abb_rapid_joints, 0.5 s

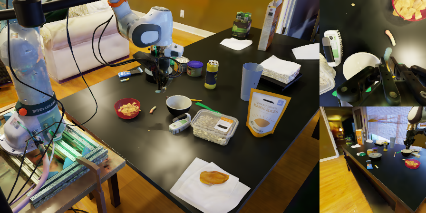R joints -28 15 6 -141 -2 158 -4, 453 -176 126, 3 0 -100, 28 96 1, 15. Camera -312 -816 716, 63 53 -57, 65 -76 0
MoveAbsJ [-27.8,14.7,5.8,-141.0,-2.2,157.6,-3.6], vmax, fine, tool0;
g_MoveTo 15.3;

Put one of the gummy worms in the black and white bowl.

MoveAbsJ [-30.1,26.0,3.8,-128.1,-3.8,155.0,-5.7], vmax, fine, tool0;
g_MoveTo 0.1;
